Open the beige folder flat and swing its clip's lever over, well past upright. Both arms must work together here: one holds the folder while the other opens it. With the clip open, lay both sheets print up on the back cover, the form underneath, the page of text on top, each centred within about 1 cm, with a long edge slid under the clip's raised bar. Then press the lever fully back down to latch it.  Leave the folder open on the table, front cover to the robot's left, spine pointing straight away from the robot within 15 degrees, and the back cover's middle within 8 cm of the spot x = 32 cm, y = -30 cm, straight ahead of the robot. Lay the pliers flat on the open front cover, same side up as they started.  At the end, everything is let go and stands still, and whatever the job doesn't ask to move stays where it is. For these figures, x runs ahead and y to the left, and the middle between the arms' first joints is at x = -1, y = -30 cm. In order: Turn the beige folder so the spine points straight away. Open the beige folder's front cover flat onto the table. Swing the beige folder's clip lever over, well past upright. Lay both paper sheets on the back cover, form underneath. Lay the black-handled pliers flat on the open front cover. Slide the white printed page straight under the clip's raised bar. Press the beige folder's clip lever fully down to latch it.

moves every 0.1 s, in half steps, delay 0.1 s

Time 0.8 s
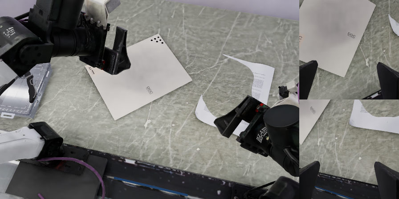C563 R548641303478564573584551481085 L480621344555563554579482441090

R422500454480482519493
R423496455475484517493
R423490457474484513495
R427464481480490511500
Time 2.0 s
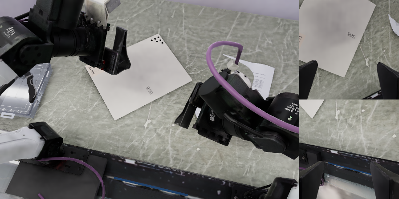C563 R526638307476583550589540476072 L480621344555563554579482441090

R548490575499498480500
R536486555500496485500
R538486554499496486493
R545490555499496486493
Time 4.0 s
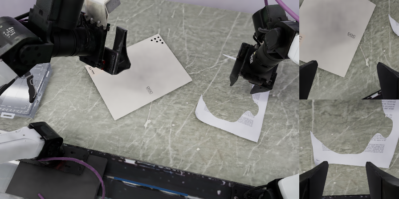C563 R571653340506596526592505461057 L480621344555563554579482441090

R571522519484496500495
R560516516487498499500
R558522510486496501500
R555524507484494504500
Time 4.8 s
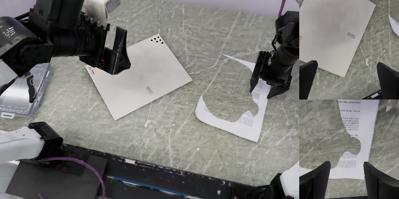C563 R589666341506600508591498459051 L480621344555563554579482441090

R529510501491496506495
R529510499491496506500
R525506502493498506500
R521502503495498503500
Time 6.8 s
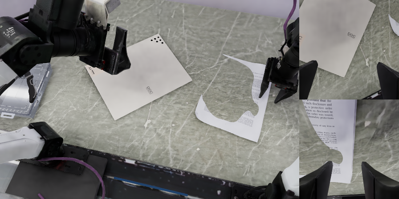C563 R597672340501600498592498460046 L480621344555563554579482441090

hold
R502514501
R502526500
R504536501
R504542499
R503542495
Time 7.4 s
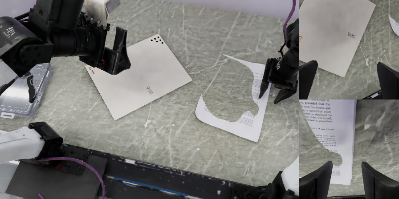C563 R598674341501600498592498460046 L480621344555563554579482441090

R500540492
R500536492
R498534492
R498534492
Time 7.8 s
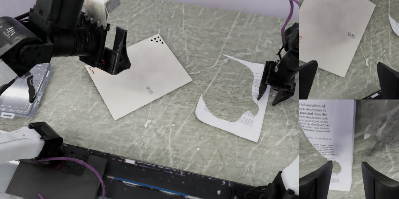C563 R598678341501600498592498460046 L480621344555563554579482441090

R498534490
R498528490
R498522490
R498522490
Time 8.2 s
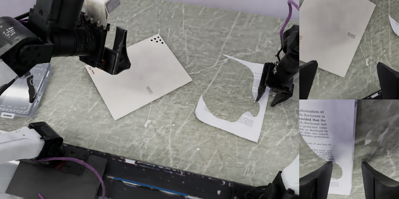C563 R598679341501600498592499460046 L480621344555563554579482441090

R498522490
R498522490
R498522490
R498520490
R496520491
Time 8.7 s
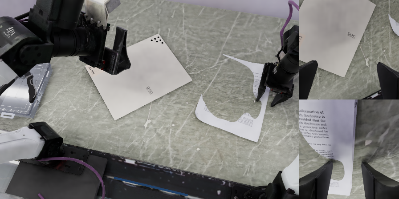C563 R598680341500600499592499460046 L480621344555563554579482441090

R496520491
R496520491498500500460
R496518491498500500460
R501520489498500499467
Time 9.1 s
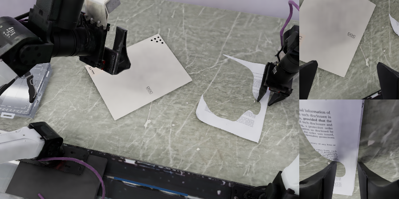C563 R598679341500600499592500461009 L480621344555563554579482441090

R496520491498500499492
R496518491498500500492
R496518491498500500492
R496518491
R496518491
R494518491
R494518491
R494518491
R496518491
R496518491
R494518491
R494502491
R494486491
R522480482498494500492
R549476473498488500492
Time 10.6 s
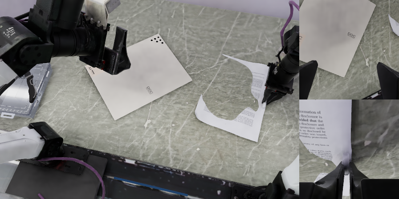C563 R598680341500600499592500461009 L480621344555563554579482441090

R575476463500482500492
R596478449499480494492
R587478451499478494492
R573486461498470492492
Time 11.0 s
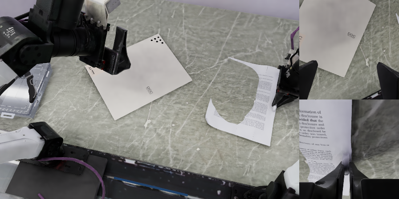C563 R609679336497600499594503465009 L480621344555563554579482441090

R563494472500462492493
R545494481500468492492
R533494483499478494493
R521494486499488494520
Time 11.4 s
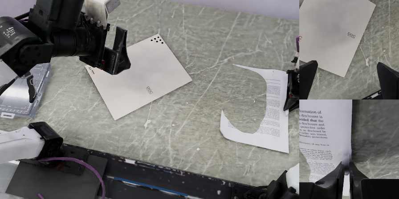C563 R615679334497600499597503478009 L480621344555563554579482441090

R517492487499492494520
R516492488499496494518
R510492491499498494500
R507492494
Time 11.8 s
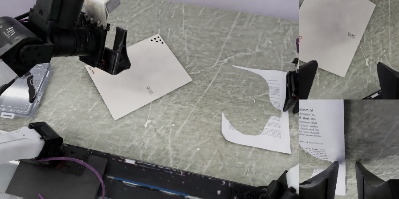C563 R616680333497600499598502480028 L480621344555563554579482441090

R507492494
R505492495
R503492497
R502494500
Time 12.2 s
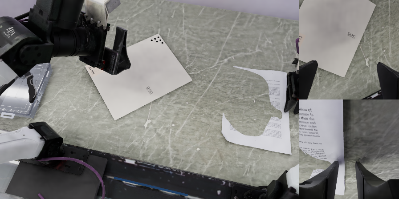C563 R617679332499600498598500481028 L480621344555563554579482441090

R500464502502500500509
R499434504502500501509
R476418520507506504500
R456412538511512510500
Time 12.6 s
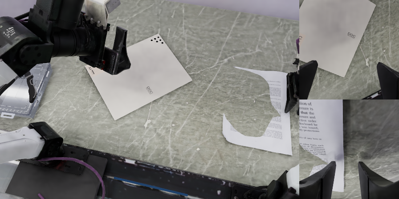C563 R617675331500600497598499481037 L480621344555563554579482441090

R440420550514518513500
R418438558513522517494
R402452560514524521494
R394460564514526523495
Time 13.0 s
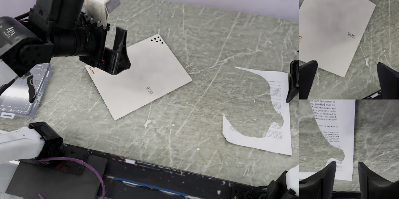C563 R611667337499600501597501476031 L480621344555563554579482441090

R419466553513522519500
R420466557515524519500 L496510516501508504500
R417466562515524519500 L491520529500518508500
R405466571516526521500 L488528542501526512500
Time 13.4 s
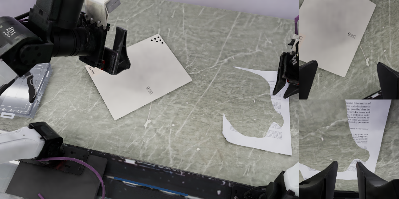C563 R601665341495600504594506468031 L479622345554564554579483441090

R419468564515520519500 L497520530501526510500
R417472564516522521494 L504514526504534507500
R417478562514524521494 L507506527507538504500
R405478571516526523500 L500508541508540506500
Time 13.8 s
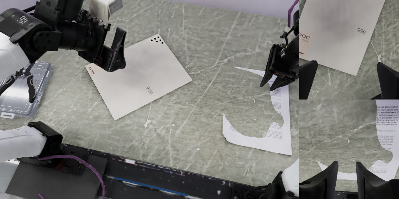C563 R592663347491599508591512461025 L476628350554570546574487434090

R420480568516520521500 L504500534507532504500
R415484573516520521500 L506498533509534502500
R416486575516522523500 L506496533509536502500
R406488584516526523500 L501502543507538504500
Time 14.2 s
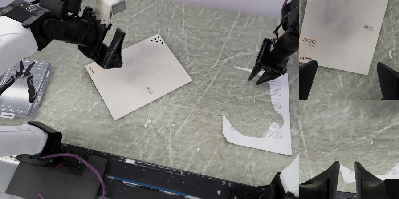C563 R582661353488598514588517455025 L475632355555573540566491426090

R419494570514520521500 L504500534505532503500
R413498571512520522494 L503506528505534505500
R413498573512522524494 L500508525503536505500
R401496583514524523495 L497510536504538507500
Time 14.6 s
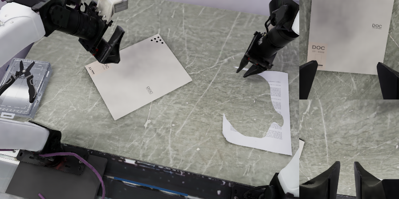C563 R573660359485597519583523449020 L474635361556576534557495418090

R415496571514518521500 L499508527501530504500
R411496572514518521500 L500512523501532504500
R412496576514520523500 L498510523501534504500
R402496585515522525500 L496512534501538506500
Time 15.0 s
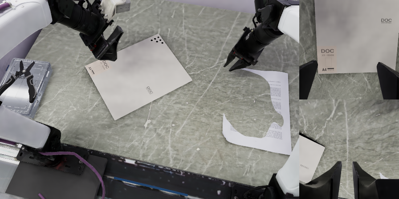C563 R564660365482595524578529444019 L472639367555579527546498411090

R417496570512518522500 L498510525501530504500
R410496570512518524494 L497516519499530504500
R409494572514520523494 L497514519499532504500
R399496583517522525495 L496516532500536506500
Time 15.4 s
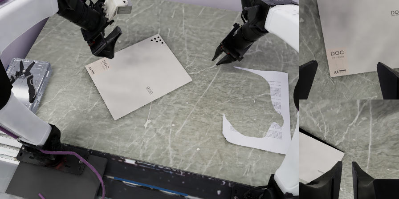C563 R555661372480593530571535439014 L471642372553582521535501406090

R413496571514516521500 L498512523499528502500
R413498571514516521500 L496518517497530503500
R413496573514518521500 L494518518497530505500
R401496583516522523500 L493520531498534507500
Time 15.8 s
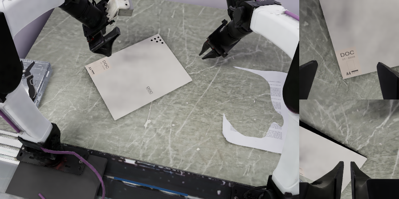C563 R545662378477591535565541436013 L469646378550585515523503403090

R417496570513516519500 L497516519497526503500
R412500570513518519500 L492522517495528505500
R415500571514520521500 L489520515496528507500
R407502581516522521500 L487524530498532509500
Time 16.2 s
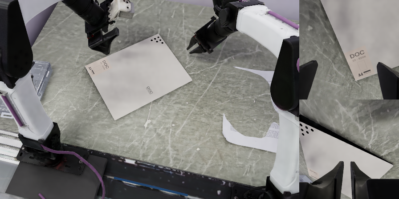C563 R535663385475588540558547433013 L469650383548587509510504401090

R422500567513518519500 L488522517496524507500
R416504567513516519494 L483526515494526510500
R414504569515518519494 L483526515495528512500
R406504584517522520500 L482530527497532513500
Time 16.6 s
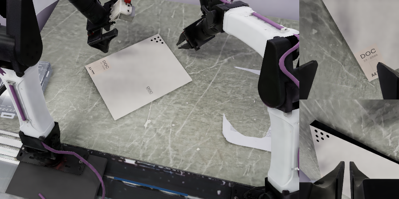C563 R526665392474586545551551431003 L468654388545589503498505400090

R420504568515518519500 L484526517496524509500
R419516564513518519496 L480532511495524512500
R423522565514520521500 L480530511495526512500
R419526578518522522500 L481532521495530514500
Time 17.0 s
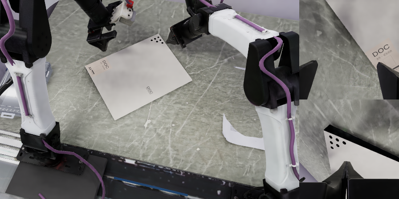C563 R517668399475583550543556429000 L466659392540592499486505401090

R431522563515516519500 L483528513494522510500
R447518542510510516500 L481538507493526512500
R462508528510506514500 L483538504493526514500
R472498528511504512500 L484538512493528514500
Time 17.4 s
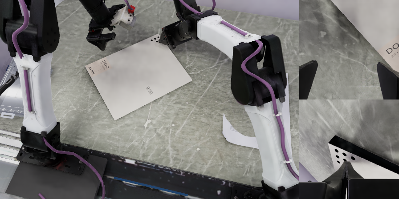C563 R512674403475581553537559428000 L465665396534594495474505404090

R474498527511502512500 L487532505492522510500
R474504521509502510500 L490528494492522510500
R475510517506502509500 L494522485492520508500
R477514514504502509500 L496520484494518508500
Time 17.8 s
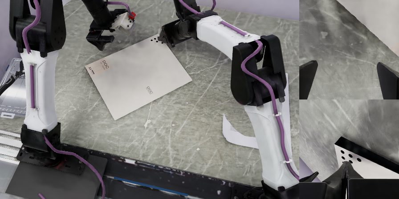C563 R511672405475579556536562430000 L463670399528596493465504407090

R476518512502500508500 L497522486492516508500
R478520510502500508500 L500524484491516506500
R478522510502500508500 L502524483491516506500
R478520510502500508500 L504522484493516506500
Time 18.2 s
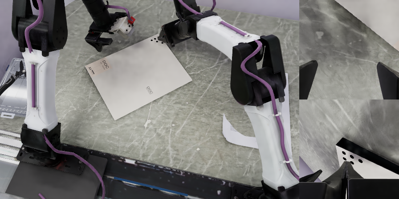C563 R511673405475578557536562430000 L462673400524597491459502409090

R478520510502500508500 L507518486493514506500
R478522510502500508500 L506514484493510504500
R477522508502500508500 L504512483492508502500
R477522508502500508500 L504508484492506500500
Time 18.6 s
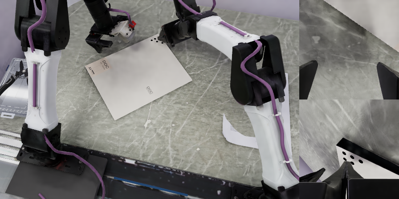C563 R511672406474578557535562430000 L462675399522597490456501410090

R477520508502500508500 L504506484492504500500
R481520505500500506500 L504506484492504500500
R482512502 L504506484492504500500
R483506498 L505504486494504500500
